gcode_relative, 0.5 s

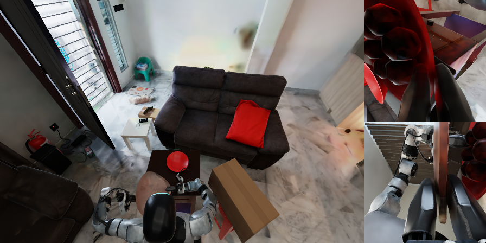R 222 21 870, -6 99 10, 9 10 -99, 11. L 204 218 808, 7 -68 -73, -10 72 -69, 7. Camera -117 -65 1808, 70 -4 -71, -8 -100 -2

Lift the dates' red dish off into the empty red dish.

T1 G91 G1 X0.4 Y0.1 Z0.5 A0.2 B0.1 C0.0 S0.0
T2 G91 G1 X-0.3 Y0.2 Z-0.5 A0.4 B0.0 C0.0 S0.0
